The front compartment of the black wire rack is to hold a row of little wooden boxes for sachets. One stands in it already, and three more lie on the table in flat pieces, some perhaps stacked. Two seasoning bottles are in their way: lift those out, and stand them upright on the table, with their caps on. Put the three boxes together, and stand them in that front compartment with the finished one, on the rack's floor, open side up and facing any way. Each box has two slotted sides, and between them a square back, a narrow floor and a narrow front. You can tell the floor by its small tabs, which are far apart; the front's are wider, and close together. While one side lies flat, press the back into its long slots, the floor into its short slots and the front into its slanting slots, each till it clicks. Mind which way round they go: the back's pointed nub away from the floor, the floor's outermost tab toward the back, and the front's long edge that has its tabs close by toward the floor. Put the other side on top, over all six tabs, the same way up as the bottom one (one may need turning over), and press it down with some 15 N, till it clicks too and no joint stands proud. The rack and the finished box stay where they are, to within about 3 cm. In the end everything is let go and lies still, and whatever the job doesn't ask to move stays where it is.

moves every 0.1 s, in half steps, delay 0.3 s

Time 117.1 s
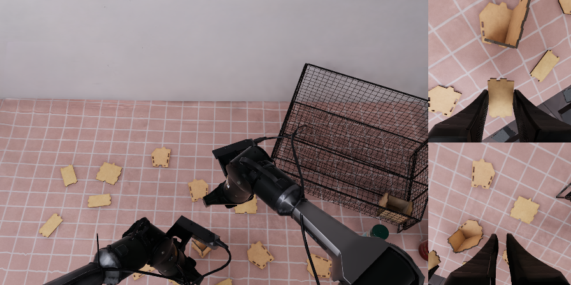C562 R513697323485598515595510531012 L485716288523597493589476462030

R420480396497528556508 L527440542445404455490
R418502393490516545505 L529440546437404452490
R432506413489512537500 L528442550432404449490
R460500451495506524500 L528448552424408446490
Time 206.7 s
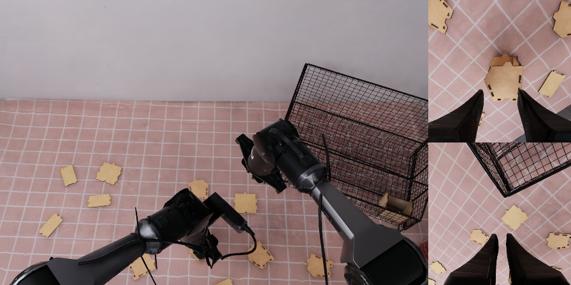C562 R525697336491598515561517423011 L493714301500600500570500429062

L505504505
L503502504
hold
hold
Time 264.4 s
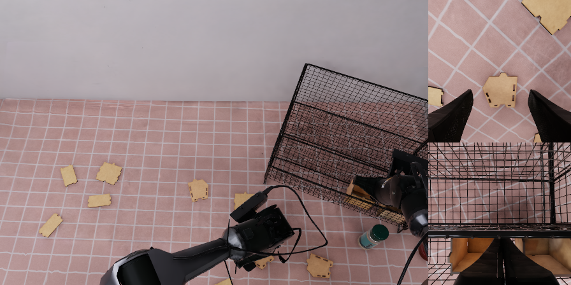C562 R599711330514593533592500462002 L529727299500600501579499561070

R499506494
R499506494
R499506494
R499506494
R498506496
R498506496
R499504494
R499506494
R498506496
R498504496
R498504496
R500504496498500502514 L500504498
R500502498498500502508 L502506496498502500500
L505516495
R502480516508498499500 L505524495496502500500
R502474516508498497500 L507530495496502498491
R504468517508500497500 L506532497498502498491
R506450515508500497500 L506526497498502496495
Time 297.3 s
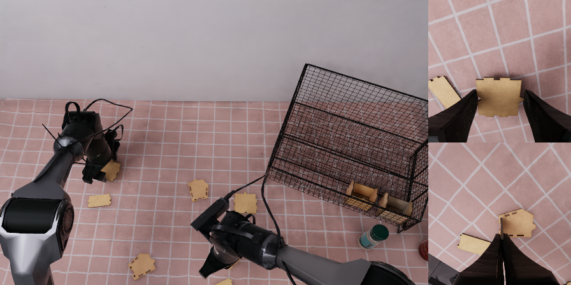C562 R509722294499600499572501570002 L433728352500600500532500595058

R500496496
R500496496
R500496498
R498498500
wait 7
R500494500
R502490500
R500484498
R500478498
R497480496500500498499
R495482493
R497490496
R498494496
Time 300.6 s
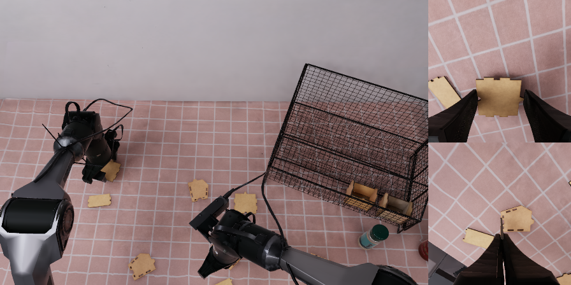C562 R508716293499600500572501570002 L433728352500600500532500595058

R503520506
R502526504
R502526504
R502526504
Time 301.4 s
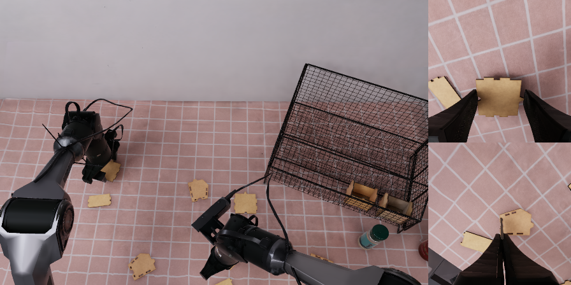C562 R508718294495600503571501570002 L433728352500600500532500595058

R506518503
R506516503
R506518503
R504514502
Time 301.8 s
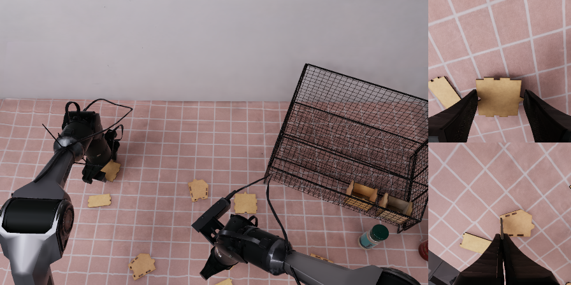C562 R508719294495600504571501570002 L433728352500600500532500595058

R504508502
R502502502
hold
hold
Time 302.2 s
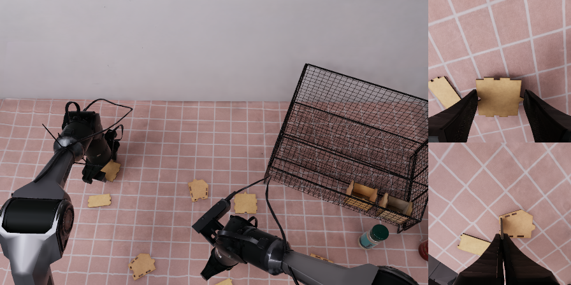C562 R509721294496600503571501570002 L433728352500600500532500595058

hold
R508508497498500496499
R515514494497500494499
R536534482490502483499
R554550470483502474499
R582574456475502461499
R608598441468502450499
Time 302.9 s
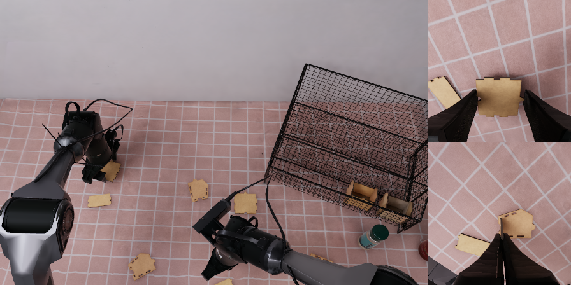C562 R509722294497600503571500571002 L433728352500600500532500595058

R610596437466502448499
R617594434466502448499
R617594432466502448499
R617592432468502448499
R617592430468502448499
R620594428468502448499
R617594430466502448499
R615594431466502448499
R615594433466502448499
R613596435464502447499
R610596437464502447499
R608596439462502447499
R587576450471502458499
R565558462478502469499
R531522480492502487499
R500490496502502504499
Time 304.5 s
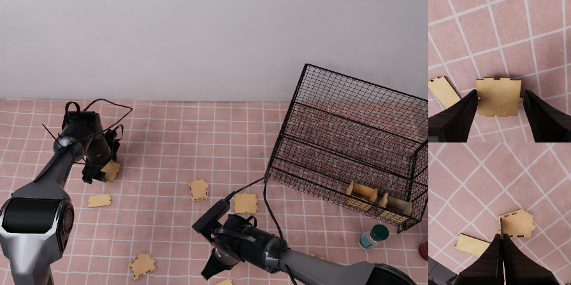C562 R509722294499600501570500571002 L433728352500600500532500595058

R494486499503502506499
R492482503505502509499
R496486500501502506499
R496488500
R496490500
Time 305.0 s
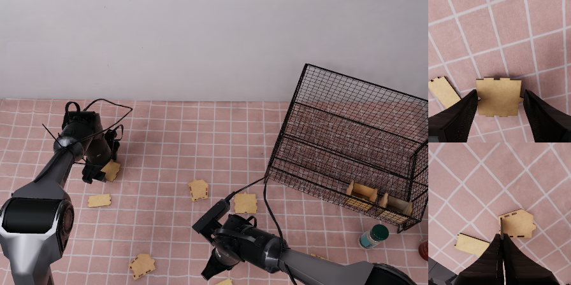C562 R509722294498600502570500571002 L433728352500600500532500595058

R496490498
R494488497
R494488497
R496490498
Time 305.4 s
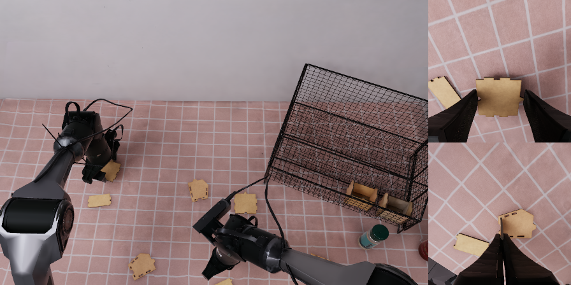C562 R510722294498600502570500571002 L433728352500600500532500595058

R498494498
hold
hold
hold
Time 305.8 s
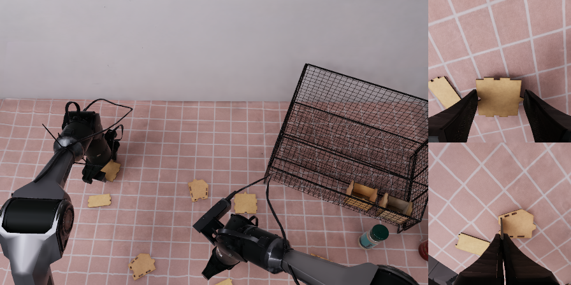C562 R509721294496600503571501571002 L433728352500600500532500595057

hold
R500504500
R500508502
R500510502
R502510504
R502510504 L520488486499500492490
R502508502 L540478471500500484490
R502506500500502500514 L580458441498498466490
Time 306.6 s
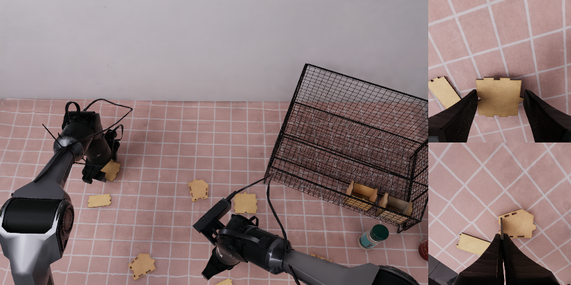C562 R509721294496600503571501571002 L433728352500600500532500595057

R502504500498502500510 L615440419498498451490
R502480500498502500506 L633432413499498445490
R504456498 L636430412499498445490
R502434500500506502500 L636428410497498445490
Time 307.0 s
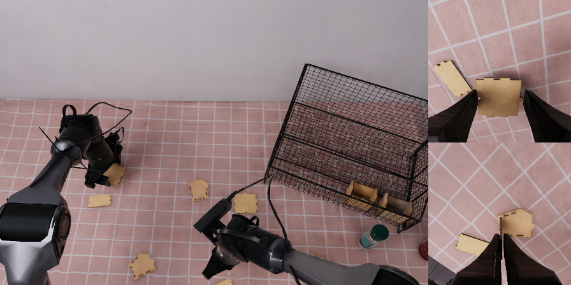C562 R509722294495600503571501571012 L442723344513599498531498595057

R502420500501510506500 L636426406497500443490
R493416509503536527508 L634426405497502443490
R486416518505560545508 L632428405497504445490
R477416527503580561505 L634426405495506445490
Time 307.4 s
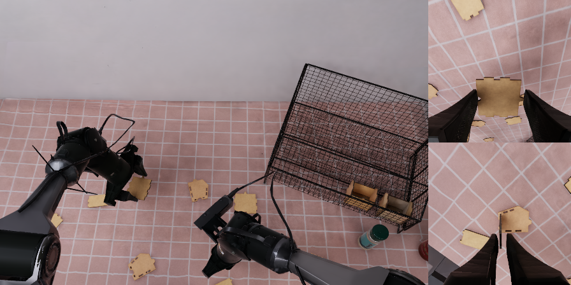C562 R509714294493600503572502570012 L463712331541591498528490596057

R472416531500586568500 L635424402493506445490
R468410534495590576500 L613434417494506453490
R467404538490592581500 L589446434495506461490
R472418533489576571500 L551466462497504475490
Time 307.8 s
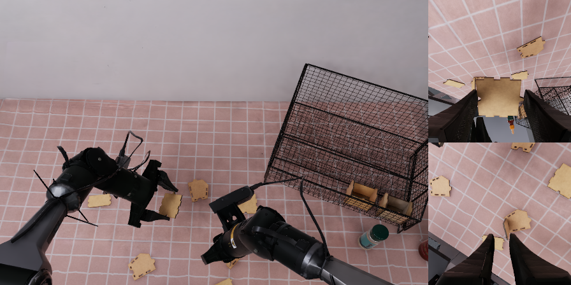C562 R507700297469594513589524540019 L484701316565576495526484595057

R479432528489560559500 L525480479498502486490
R488460517494534535500 L510488487497500494490
R493480509496518518500 L505492491
R497492506499506506500 L505492491
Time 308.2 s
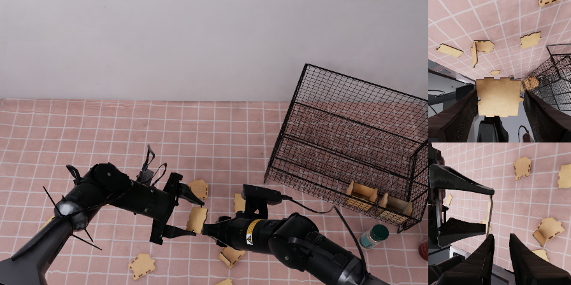C562 R503689302446580527583556502019 L494696309575566492526482595057

R500496504 L503492492
R500496504 L503492492
R500496504 L503494494
R498496502
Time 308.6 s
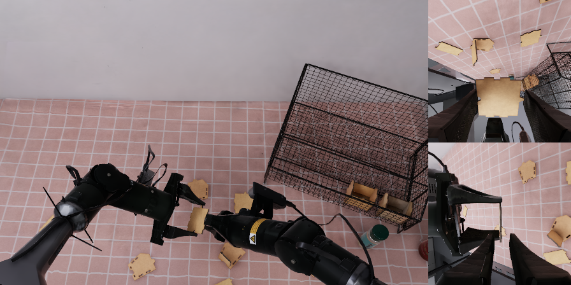C562 R501686303441574531576564492019 L494695308575565492526481595057

R498496502
hold
hold
R494504503
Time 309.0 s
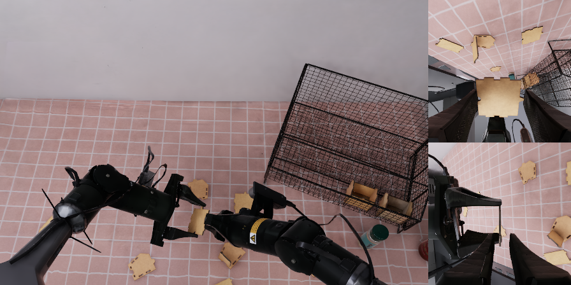C562 R501685303441574531576564491019 L495694308576564492526482595057

R487512506
R474526511
R466542514
R468542512
R473534507
R482522502
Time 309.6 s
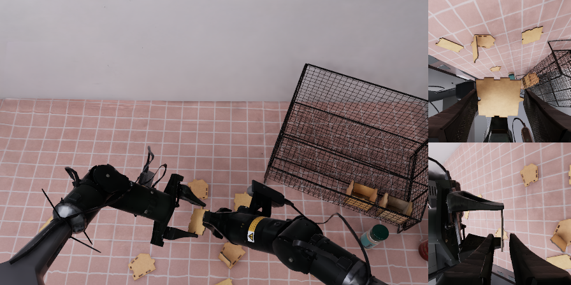C562 R499687306440573533575565491019 L495694308576564492526482595057

R488514499
R492510497
R492510497
R492510497
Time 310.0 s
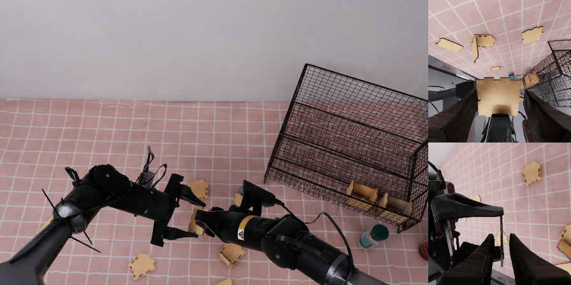C562 R497691307440573533575565491019 L495694308576564492526482595057

R492510497
R494506497500496500481
R496502500500498500481
R498500500500498500493
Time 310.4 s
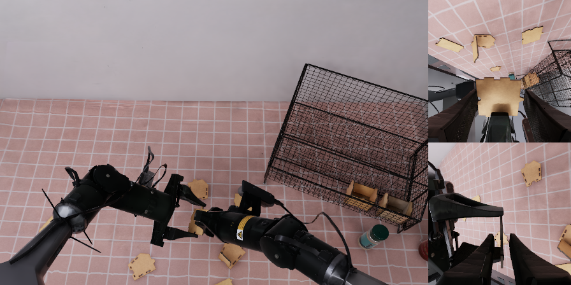C562 R496692307441574532576565491019 L495694308576564491526482595057

hold
hold
hold
hold
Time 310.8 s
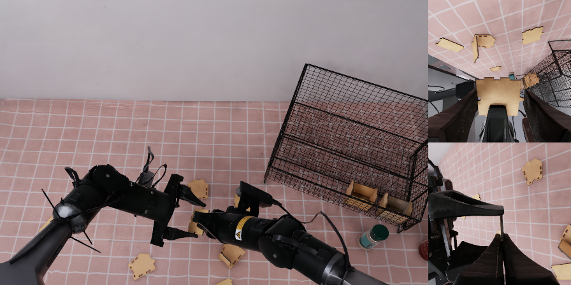C562 R496692306440574532575565492002 L495694308576564492526482595057

hold
hold
hold
L500500500500500500520
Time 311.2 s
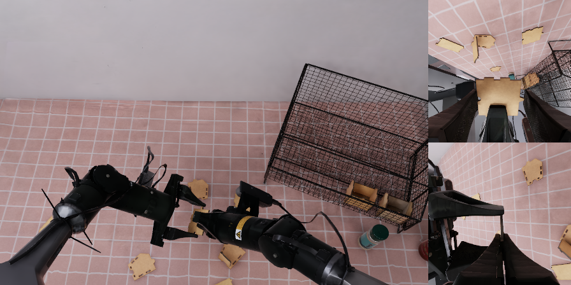C562 R496692307440574532575565492002 L495694308576564492526482595057

L500500500500500500520
L500500500500500500514
hold
hold
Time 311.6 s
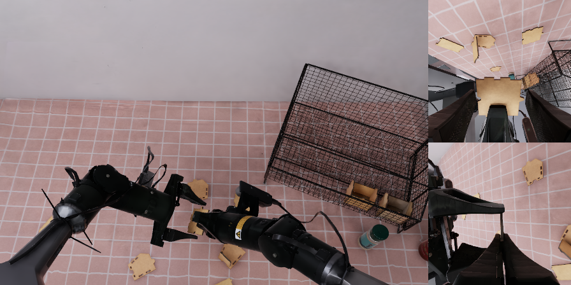C562 R496692307440574532576565492002 L495694307576564491526482595075

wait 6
R518510488485508494499 L486490502
R535520476469516488499 L471480505
R566536458447534469499 L437482508517506508500
R591544449435548456498 L406490513532512518500
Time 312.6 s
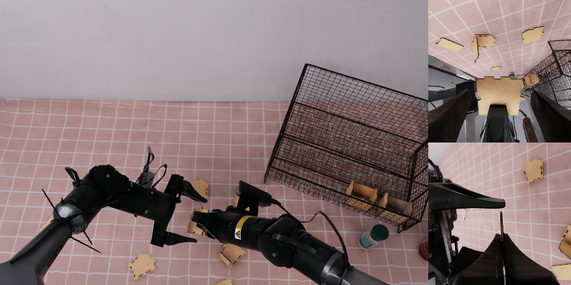C562 R496692306441574531576564491002 L495694307576564491526482595076

R605546446437560440499 L373524515556530533473
R609550445440564428498 L351554514571544545473
R590556458458554430499 L341572513574558553485
R568556470471544440498 L341576517570562557500
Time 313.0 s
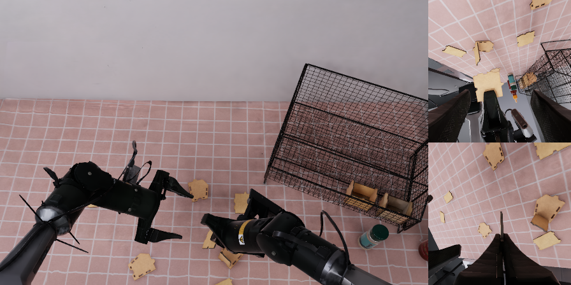C562 R507698298463592514580540455002 L483691310572569497531471590065

R533566494486526462498 L343574519561568560500
R507574511494514481499 L343572519553572561500
R494566517499504492499 L343572519543580560500
R490558517 L343572517533584558500
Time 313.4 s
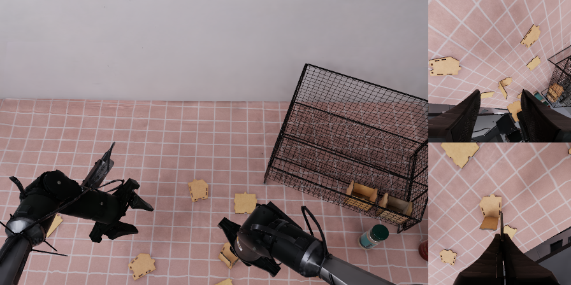C562 R519707293497600501572503430002 L458702311552585505567455559051

R495538511 L337578516523592557500
R499522506 L333578516517598556500
R504512502 L332574520510604552500
R506508501 L336570522506604549500
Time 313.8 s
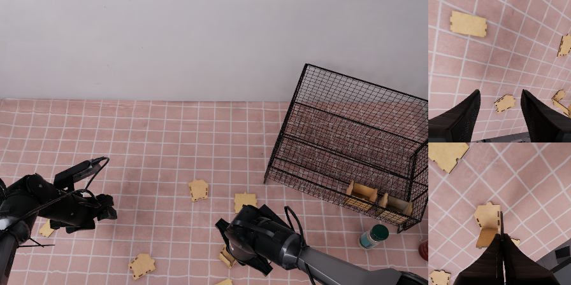C562 R517715295499600500571501429002 L435712313529596506595470514051

R506508501 L363556520501590538500
R506508501 L389546515500574530500
R504508500 L432528512500546520500
R502506500 L461516509501524512500
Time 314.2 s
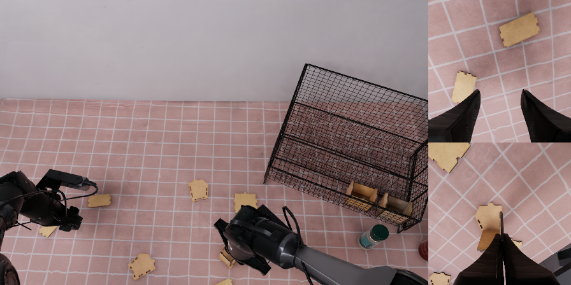C562 R517716295499600500571501430002 L410724315508600500591493460051

L479506508501510506500
L485504506502504504500
L487504506
L487504506
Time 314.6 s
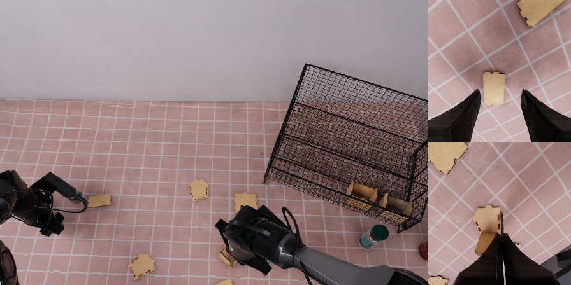C562 R518717295501600500571499430002 L404727315502600499583498444051

L489504505
L492502503
L496502502
hold
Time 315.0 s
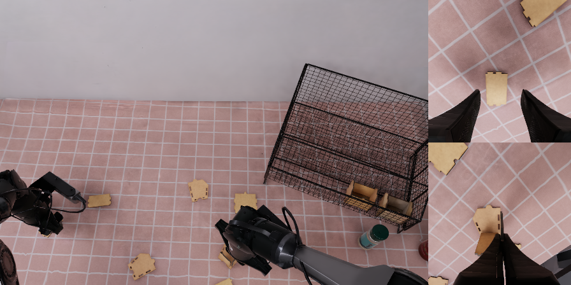C562 R518717295501600500571499430002 L403727316501600499582499443051

hold
hold
hold
R498500500 L500508500
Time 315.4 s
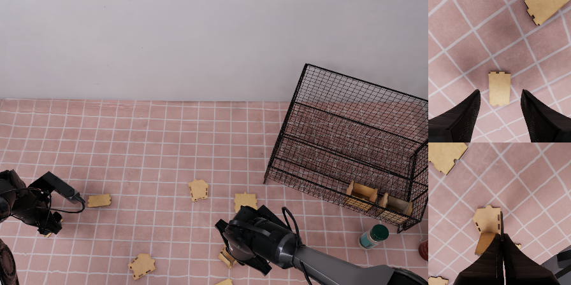C562 R518717295501600500571499430002 L402727316500600499582499443051

R496500502500498502499 L500518502
R494506501500496502499 L500526502502500500490
R492512503 L502532498500500500490
R492518501 L504528497500500500495
R496522500 L507524495
R498520498 L509514495
R498518500 L509510493
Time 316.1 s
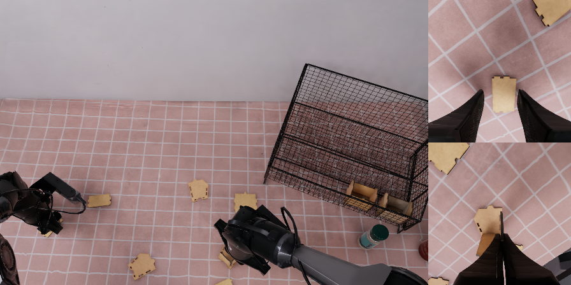C562 R517718295500600500571500430002 L401731317499600501582501443041

R496512500 L509508493
R496508500 L509508493
R498504500 L507508493
L507508493
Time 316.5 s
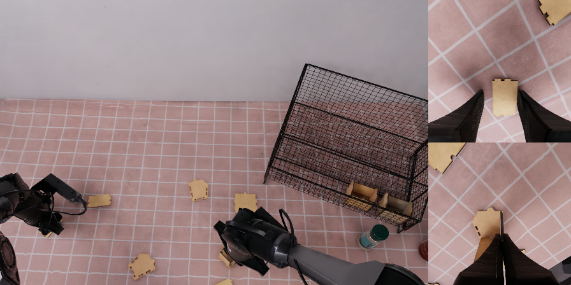C562 R517722295500600500571500430002 L401732317499600501582501443041

L507508493
L507506495
L504504497
L504504497
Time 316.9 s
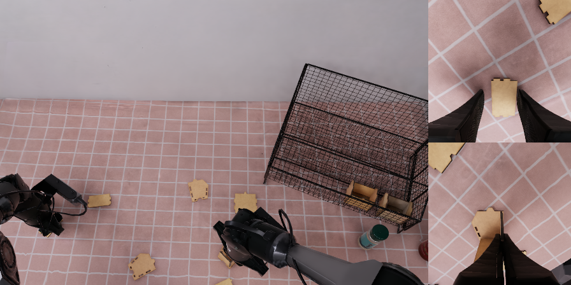C562 R517722296500600500571500430002 L401732317499600501582501443041

L504504497
L504504497
L504504497
L504504497
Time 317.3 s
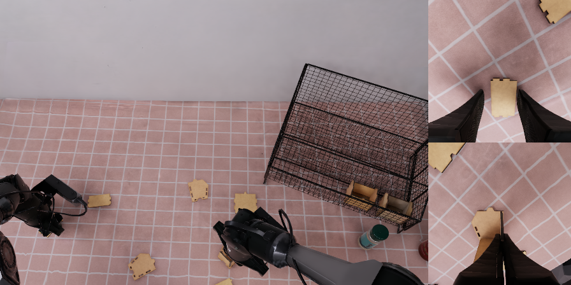C562 R517722296500600500572500430002 L401732317499600501582501443041

L504504497
L504504497
L504504497
L504504497
R500506500 L504504497498500498479
R500510500500504500499 L504504497498500498479
R504530497496504498499 L502502500500500500489
R509550491495506493499 L500502500500500500491
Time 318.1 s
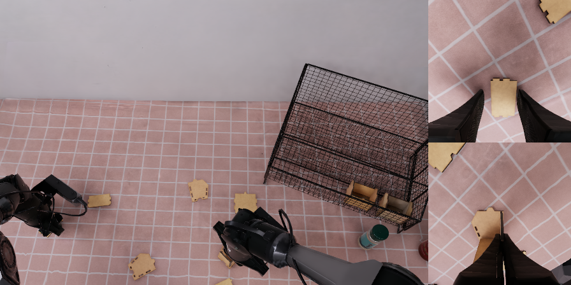C562 R517722296500600500572500431002 L402733316500600500582500443032

R518572484491504489499 L500502502500500500491
R527594477486504484499 L500502500500500500491
R525588479488502486499 L500490500
R527590477486502486499 L498476498
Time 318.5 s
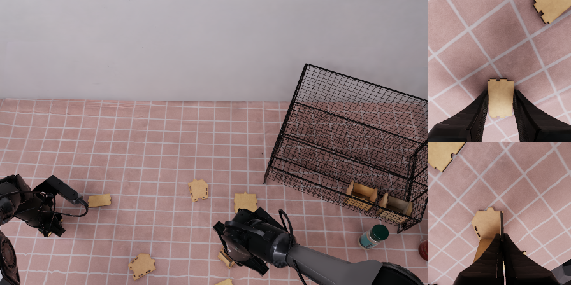C562 R517722296500600500572500430002 L402733316500600500582500442030

R529592477486502486499 L498468498
R531594476484500486499 L498460498498498500490
R500500500500500500498 L500500500500500500490
R500500500500500500498 L500500500
R498512498
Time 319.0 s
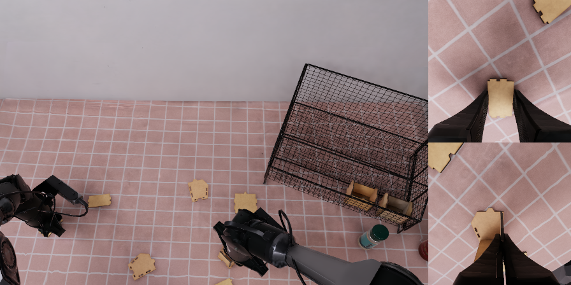C562 R517723296500600500571500430002 L402732316500600500582500442030

R500512498497500496499 L500490502
R502512498497500496499 L500492502
R502506498 L498470502
R500498498498498496499 L496450503
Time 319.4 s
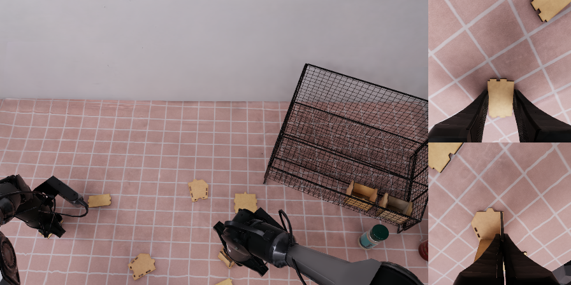C562 R517723296500600500571500430002 L402733316500600499582499443030

R498494498 L496452503
R498488500500496498499 L494460503
R498490500 L494472501
R498492500 L494476501
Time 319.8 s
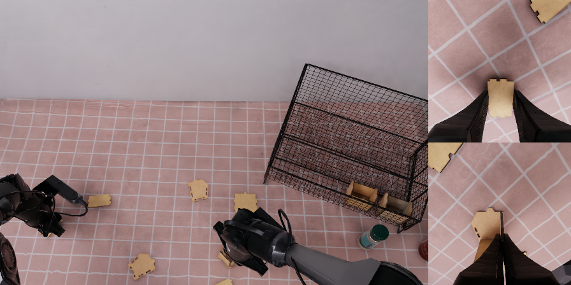C562 R517723296500600499571499430002 L402730316500600500582500443030

R498492500 L496476502
R498492500 L496478502
R498492500 L496482502
R498492500 L496490502
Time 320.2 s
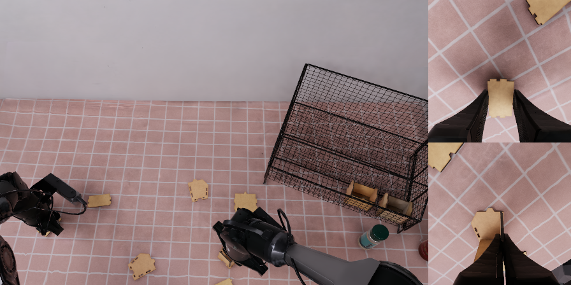C562 R516723296500600499572499430002 L402729316500600499582499443030

R500492500 L498494500
R502494500
R502496500
hold
